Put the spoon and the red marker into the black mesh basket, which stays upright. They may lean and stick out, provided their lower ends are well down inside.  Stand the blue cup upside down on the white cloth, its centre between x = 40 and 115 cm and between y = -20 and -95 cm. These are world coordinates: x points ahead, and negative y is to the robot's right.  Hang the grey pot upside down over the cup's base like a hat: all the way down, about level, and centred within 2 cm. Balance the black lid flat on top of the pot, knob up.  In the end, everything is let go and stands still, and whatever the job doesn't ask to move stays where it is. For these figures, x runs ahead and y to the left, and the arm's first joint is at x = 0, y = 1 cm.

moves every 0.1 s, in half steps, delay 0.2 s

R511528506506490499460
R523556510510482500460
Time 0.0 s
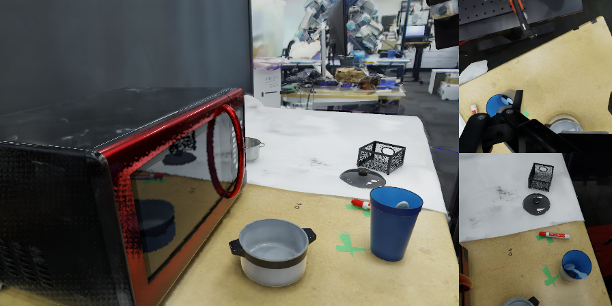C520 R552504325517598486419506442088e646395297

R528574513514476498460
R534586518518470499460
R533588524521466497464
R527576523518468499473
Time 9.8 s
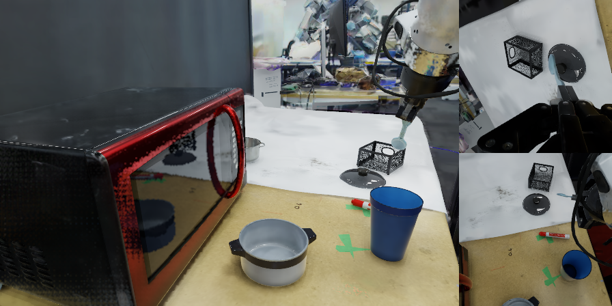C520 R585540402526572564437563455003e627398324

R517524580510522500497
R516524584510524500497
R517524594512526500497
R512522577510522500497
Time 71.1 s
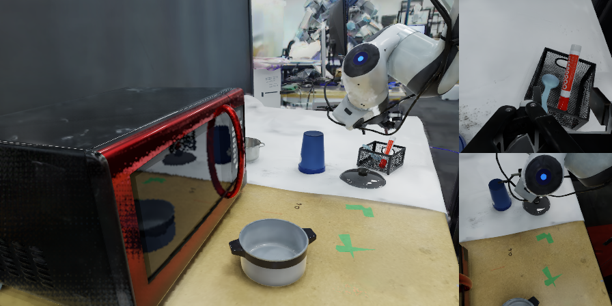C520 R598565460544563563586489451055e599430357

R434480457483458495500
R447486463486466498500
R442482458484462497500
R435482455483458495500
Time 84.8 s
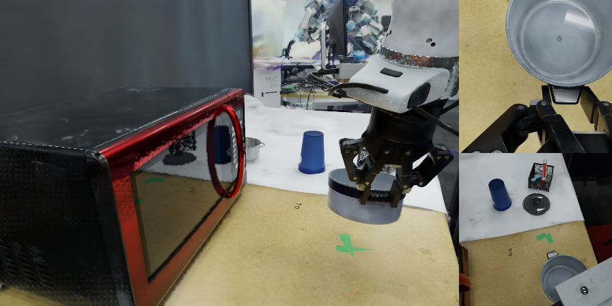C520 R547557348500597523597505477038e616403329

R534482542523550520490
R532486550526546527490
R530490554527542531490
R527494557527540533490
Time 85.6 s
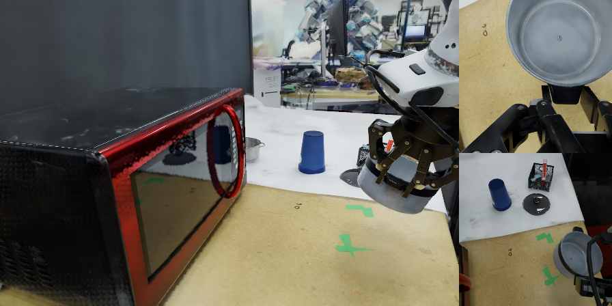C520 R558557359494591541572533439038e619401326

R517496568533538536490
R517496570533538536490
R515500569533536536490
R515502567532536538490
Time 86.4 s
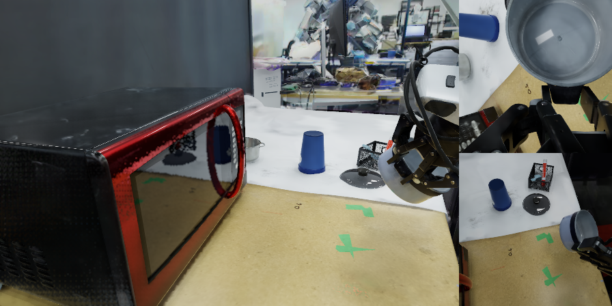C520 R569558375490573568528567432038e617403329

R510508564530532537490
R510508564532532538490
R510510564532532540490
R508510564530532539490
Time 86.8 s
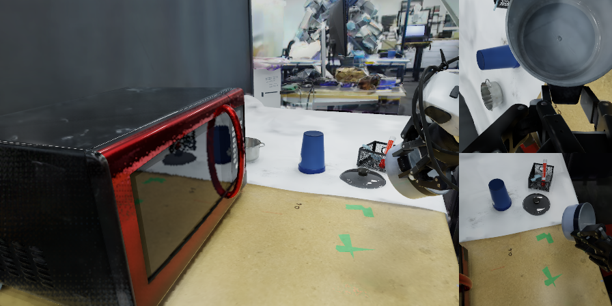C520 R574558384494562578504579438038e614406333

R503512565530532539490
R501512567530532539490e443556547
R501514567530534537490e443562547
R503514565530534537490
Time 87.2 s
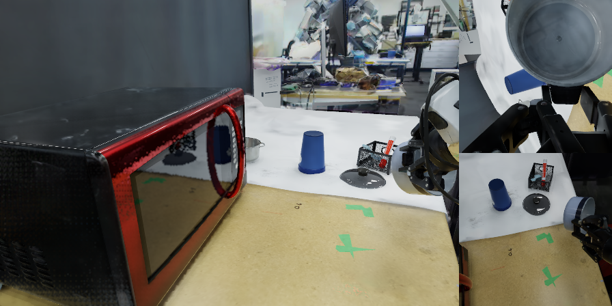C520 R580559391500550587480585451038e609410338

R508514564530536537490
R510516564532536538490
R512516563531536536490
R502514547524526526490
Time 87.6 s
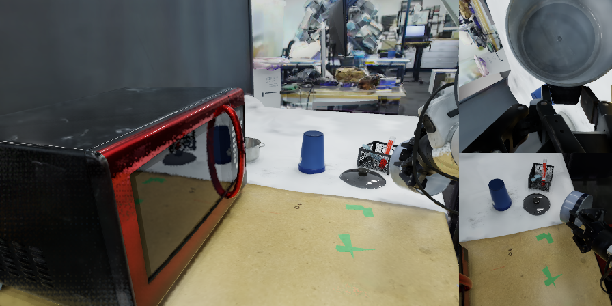C520 R584560400508539592458585468038e603417344

R494524536519520519490
R489528527516514515490
R488530522514510512490
R489530518512508510490
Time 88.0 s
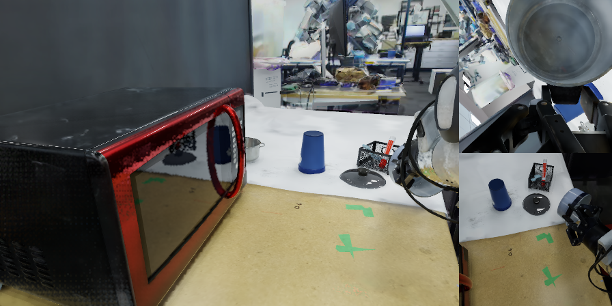C520 R588562406517532593444581482038e599423348

R489526516511506508490
R487522516511506508490
R487520516511506506490
R485518516511506506490
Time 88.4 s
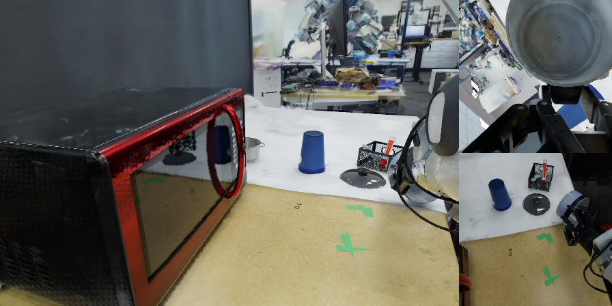C520 R589566407519531593441580486038e597428351

R486516514511504506490
R486512512511504506490
R486506512509502506490
R484502510510502504490
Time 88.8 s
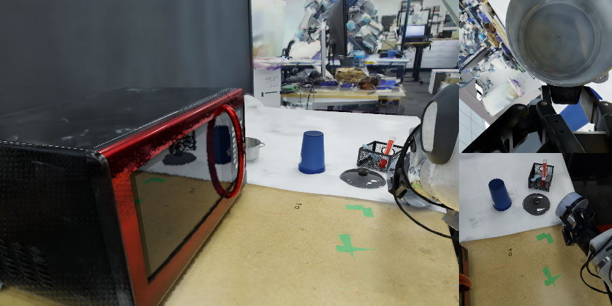C520 R589569408521530593440579488038e596430353

R484498510510500504490
R482498509510500504490
R485498508510500504490
R485500506506500503490
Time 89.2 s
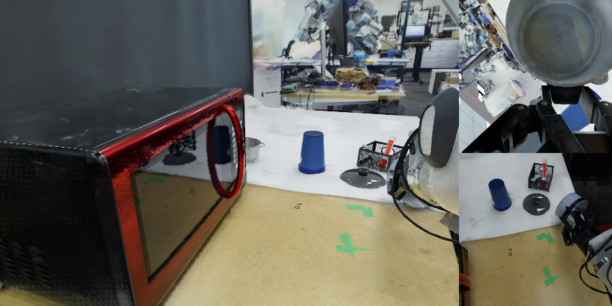C520 R589570408521529593439579489038e595432354

R489502502
R496502501
hold
hold
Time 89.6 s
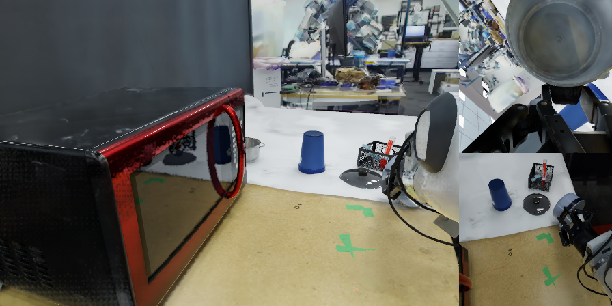C520 R587570409521527594438578492038e594433354

hold
R500498498500500500522
R500498498500500500522
R500498498500500500522
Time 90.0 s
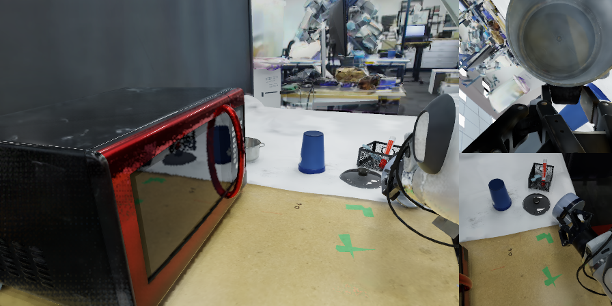C520 R587570410521526594438578492038e593434354

R500498498500500500516
R500500498500500500508
hold
hold
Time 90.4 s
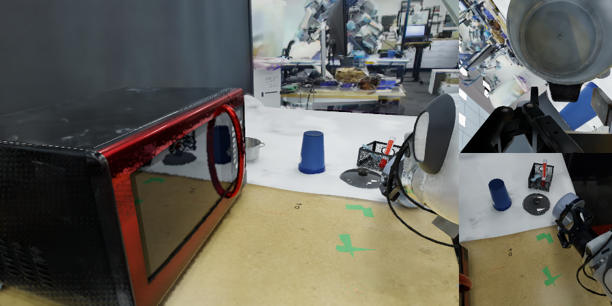C520 R587569409521526594438578492060e593434354

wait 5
R493492493488512498500
R482482485478526496500
R474478486470536497500
R464474494464538496500
R471478505460538497500
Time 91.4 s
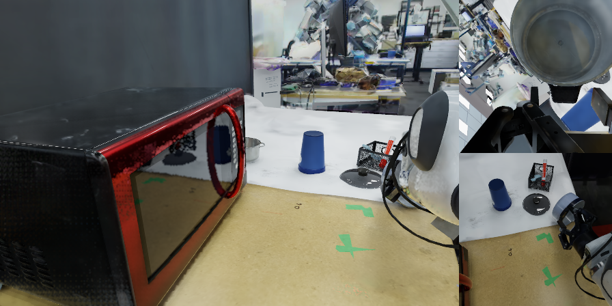C520 R587569407529529591438578494060e594433354

R482486511458538497500
R487494516458540497500
R489498516458540497500
R487502516460538497500
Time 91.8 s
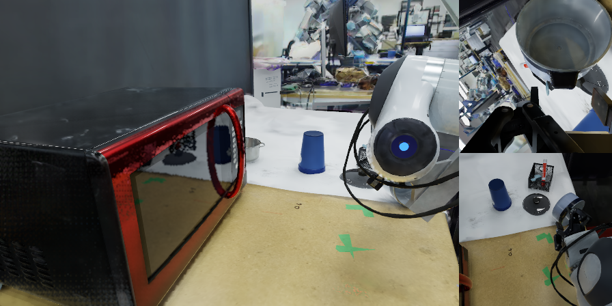C520 R585566405548542577438579496060e599428353

R483504515460538499500
R481506515460538499500
R481508515460538499500
R481512517460538499500
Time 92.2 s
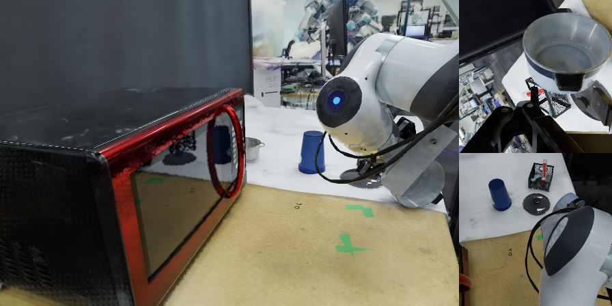C520 R585565406564552556439579496060e603427356

R483512517460538497500
R485512518460540497500
R485512518460540495500
R485512520462540496500
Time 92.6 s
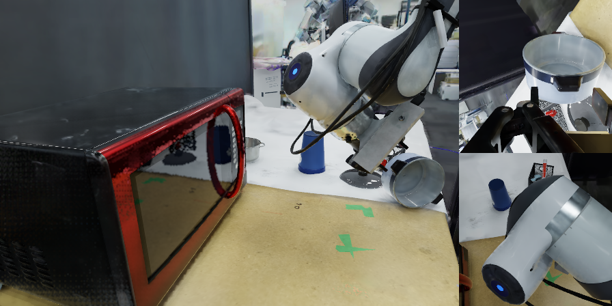C520 R584564406573560531438578494060e605430361

R484512522462540496500
R482512521462540498500
R482512523462540498500
R482510523462542498500e485598540
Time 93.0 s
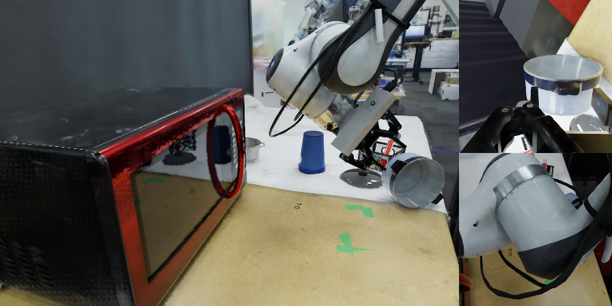C520 R584564406578562507439579494060e605436366

R484510526462542498500
R483510528462542498500
R485512530464542498500
R485512530464542498500
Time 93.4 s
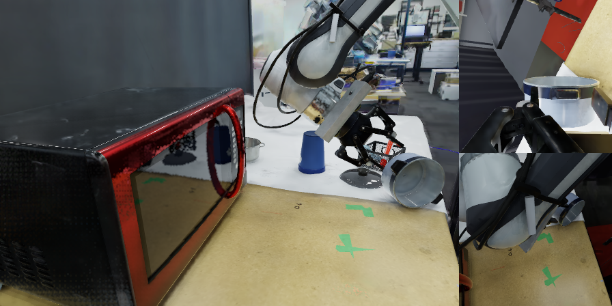C520 R584564406578558475439579493060e605448372

R487514530466542498500
R487514530476530500500
R489516529488518502500
R490514525496508501500
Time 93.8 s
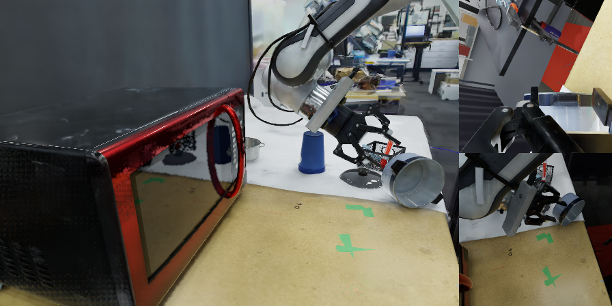C520 R583563407571549450439579491060e604462376

R490506521
R491498519
R493496519
R495498517
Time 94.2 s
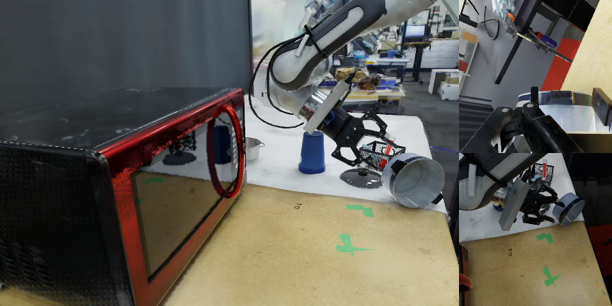C520 R582566408568547443438578492060e603471377

R499500516
R502502511
R503502505
R504500501
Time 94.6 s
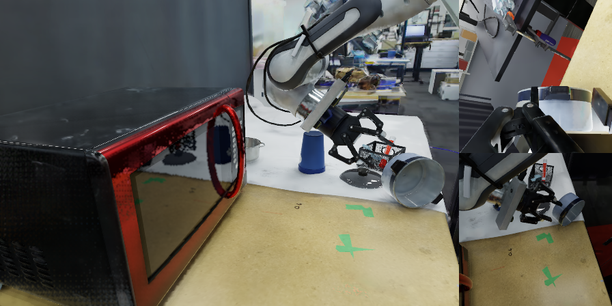C520 R581565410568548444438578492060e602473376

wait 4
R512506490
R521512483
R528518478500498500500
R530518481
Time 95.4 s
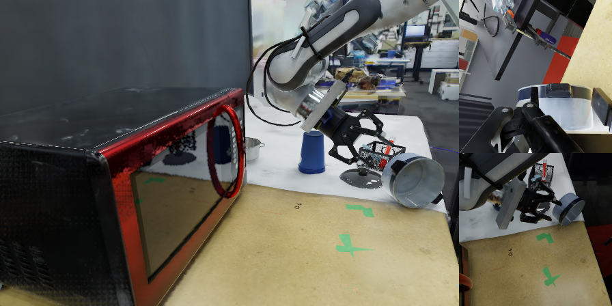C520 R582566410568547444439579492060e602473376

R527512482
R525506486
R522504488506498501500
R520502487506498501500
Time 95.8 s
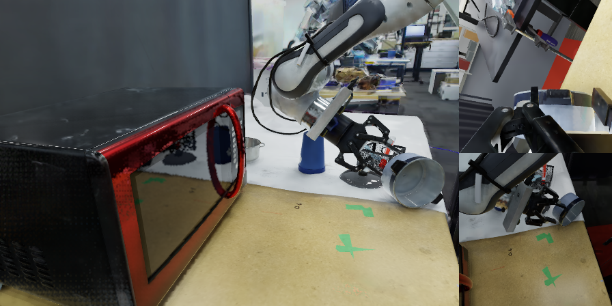C520 R585569407569546443439578489060e603472377

R520504487508498501500
R518504489508498501500
R513500492508498501500
R511498496508498499500
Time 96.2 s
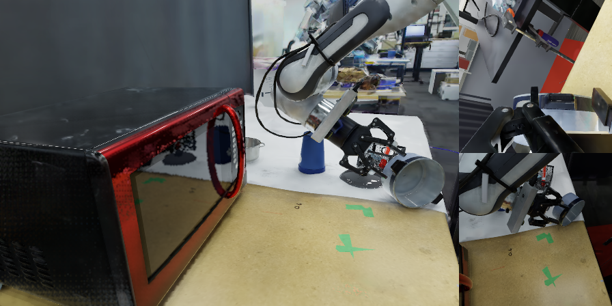C520 R587570406569546443438578488060e605470378

R507496497508500499500
R506498499508500499500
R504498499508500499500
R507498497506498499500
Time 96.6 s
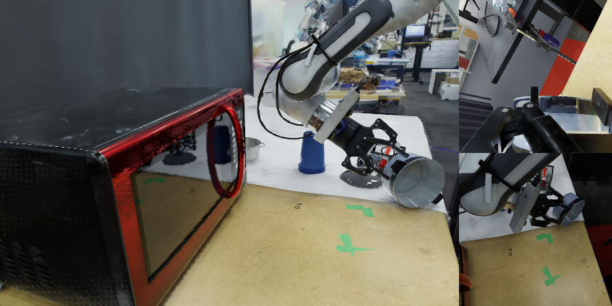C520 R588571405569546444438578488060e606468378

R507498495
R505500493
R503502494
R500504498
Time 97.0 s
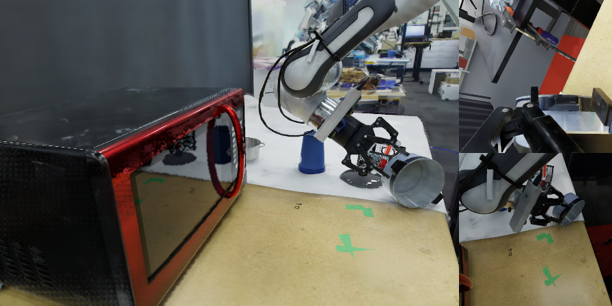C520 R588570406569548445438578491060e606465378

hold
hold
hold
hold
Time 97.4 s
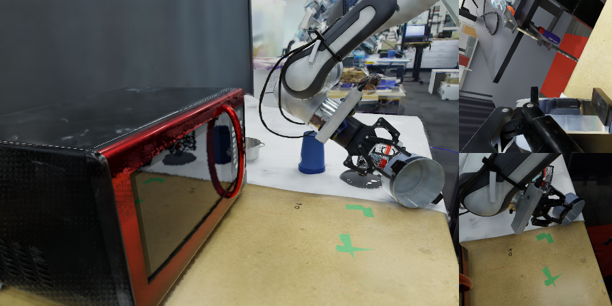C520 R589570405570547446439579490060e607465378

R498502502500502502460
R498502502500502502460
R498502502500502502460
R498502502500500500460
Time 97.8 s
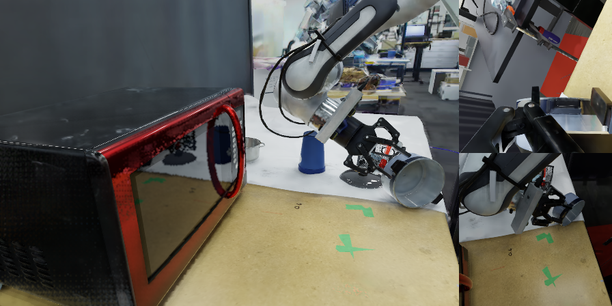C520 R589570405569547446439579490058e607465378

R498502500500500500461
R498502500500500500463
R498502500500500500463
R498502500500500500463
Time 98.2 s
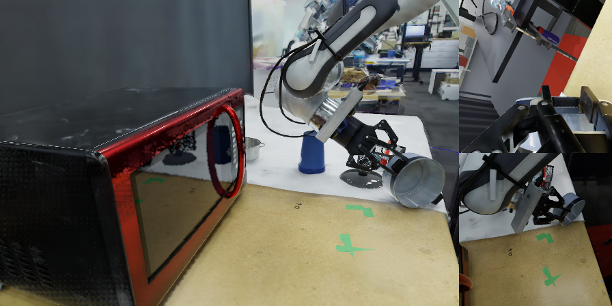C520 R589570405569548446438578491037e607464378

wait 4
R493464519508498501490
R488426536518498503490
R482414562530494505490
R481410578539492507490
R489428569536492504490
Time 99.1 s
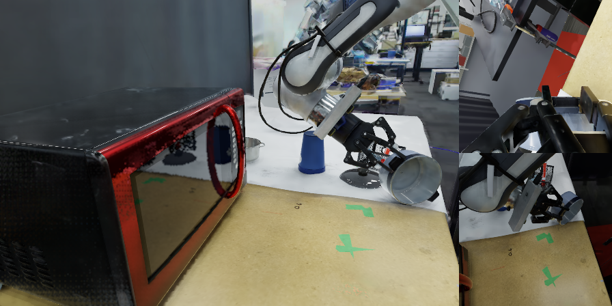C520 R587567408568551448437578494037e607462378

R493440566538492504490
R495450566538490502490
R498458559534492502490
R498454560536492502490
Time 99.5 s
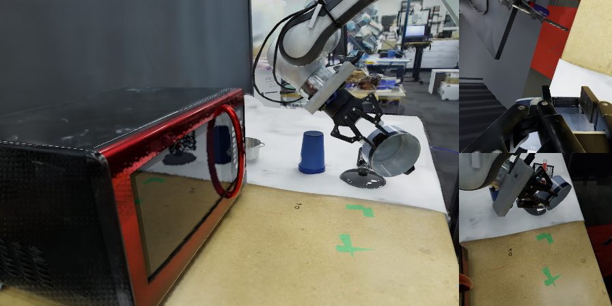C520 R582558420566563460433574506037e608454376

R497450566538492502490
R500452561536492500490
R499448565538492500490
R497448568540490501490
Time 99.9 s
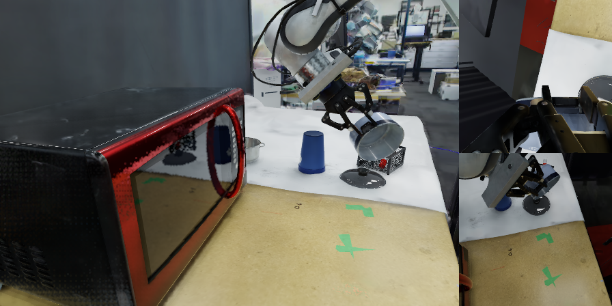C520 R579554431565572474430569518037e608449374

R500452561536492500490
R499450565538492500490
R497450568542492501490e495446467
R501458557535492500490e495452469
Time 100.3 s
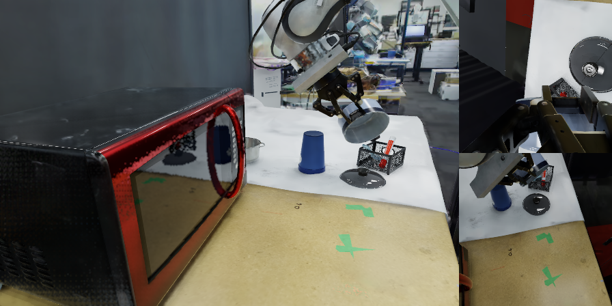C520 R575548442563577490427563528037e608444372

R497460554538490500490
R491462555544490501490
R483472552550490504490
R479478543554490507490
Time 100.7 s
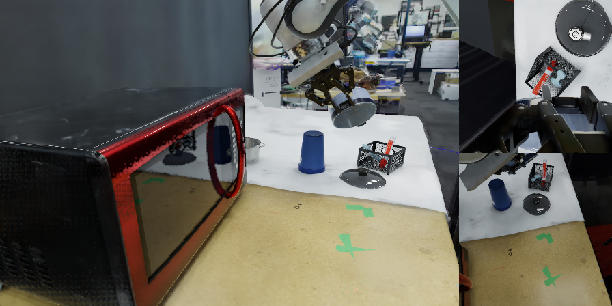C520 R572544452560580507424554536037e607440370

R475492528553490509490
R471502515553490509490
R468518497553488509490
R466528486553488511490
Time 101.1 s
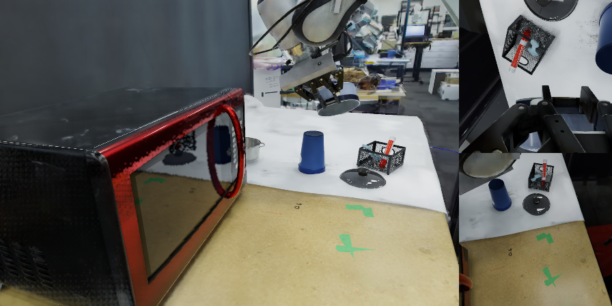C520 R565543460555579528420540544037e607437367

R466538474549488510490
R471536469543490511490
R479530470537492510490
R493514481523494506490
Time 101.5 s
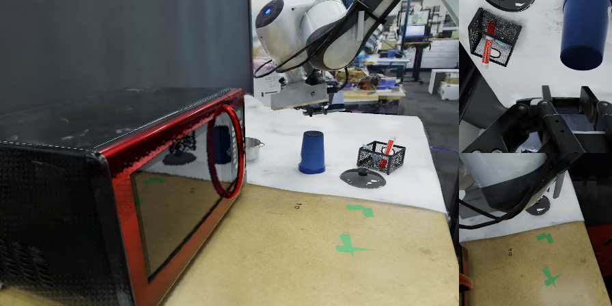C520 R555550460546571553415520548037e602436363

R498512488520496503490
R501510494518496503490
R499512496518496503490
R499516494516496503490
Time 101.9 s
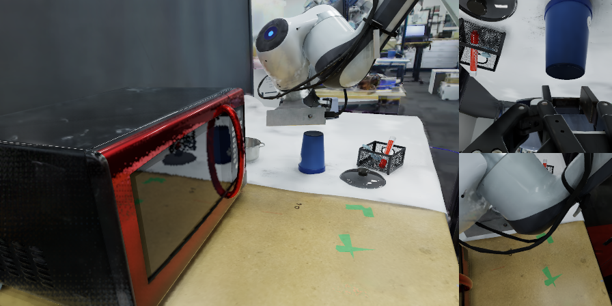C520 R551554456542565563413509548037e599436361

R501514494514496502490
R501514496512496502490
R502512498510496502490
R502510498510496500490
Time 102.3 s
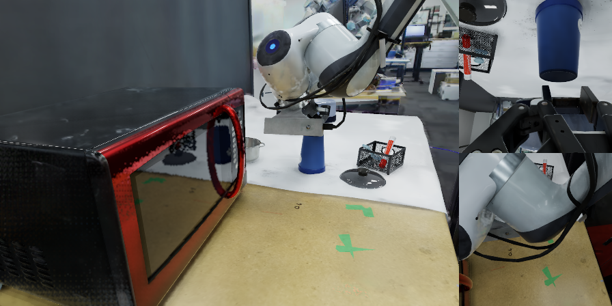C520 R548557455539562568412504547037e596437359

R504510499510496500490
R506506501508496499490
R510502502504498499490
R513498504
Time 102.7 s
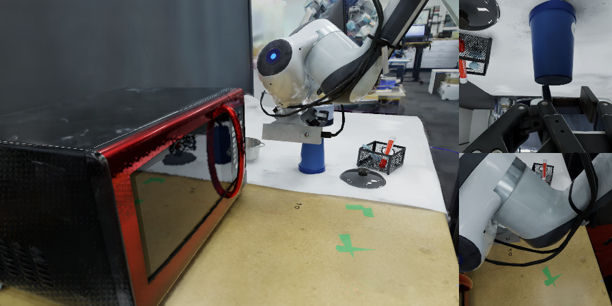C520 R546558454538559571412500547037e595438359

R515496505
R515496505
R513496504
R512496504
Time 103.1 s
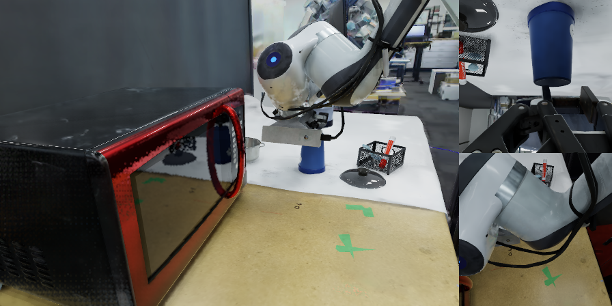C520 R546559454537559572411500547037e594439359

R508496499
R505496497
R503496496
R501494496
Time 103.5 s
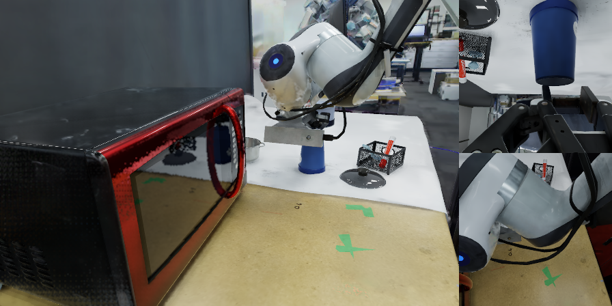C520 R548559455538558572411500546037e594439359

R500492498
R502494500
R502496500
hold
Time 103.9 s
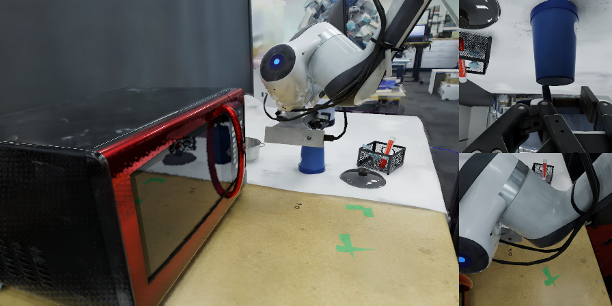C520 R548559454538558572411500546037e594438358

hold
hold
hold
hold
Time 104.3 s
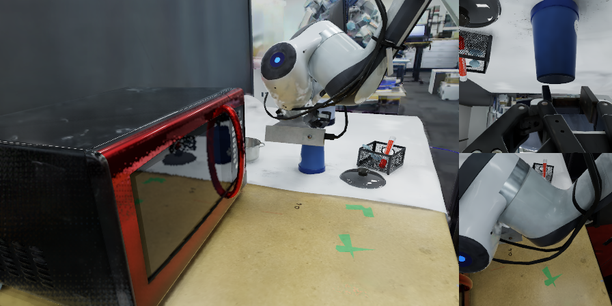C520 R548558454537558572411500546037e594438358

R500532500
R500560500
R500580500
R497576504
R493572507
R486562512
R483556515
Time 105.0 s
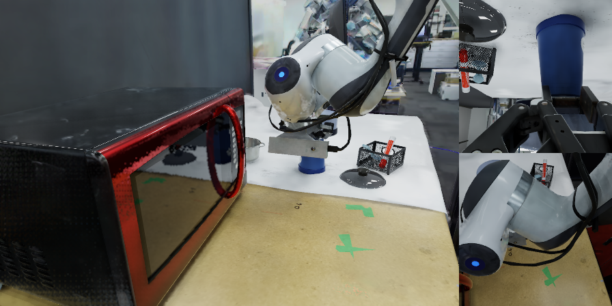C520 R550566452537559572411501546037e593441360

R483550515
R485546516
R486540514
R486538514
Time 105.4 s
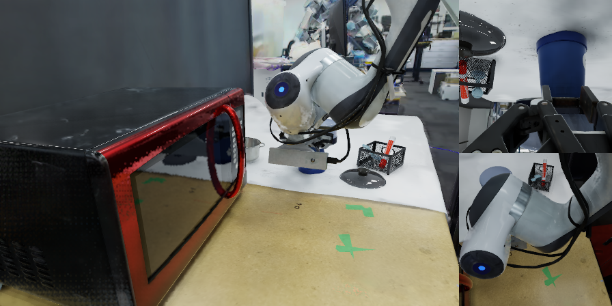C520 R550573452538559572411501546037e592446361

R486536512
R486534512
R486532512
R488528512
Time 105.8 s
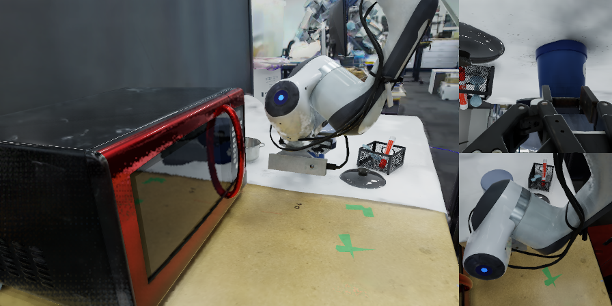C520 R550576452538559572411501546037e591449361

R488522512
R488518512
R488516512
R488514512
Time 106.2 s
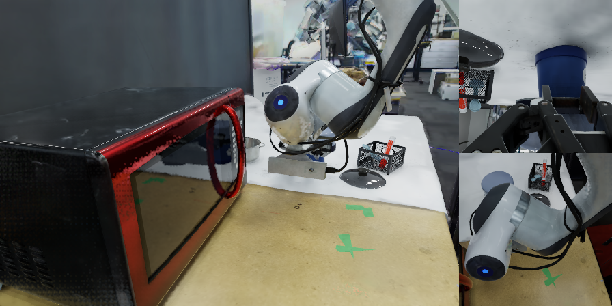C520 R550578452538559572411501546037e591450362

R490514511
R493512507
R497508504
hold
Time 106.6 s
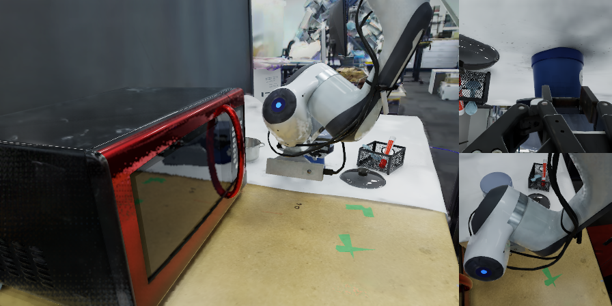C520 R548579453537558572411500546037e590452362

hold
R502494500
R502494498
R502496498
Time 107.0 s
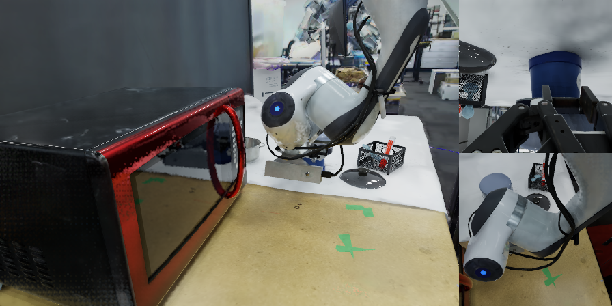C520 R548580454537558572411500546037e590454362

R503496496
R503496496
R503496496
R503496496
R503496496
R503496496500500498518
R503496496500500498518
R505496497500500498518
R504496499500500498512
R502498498
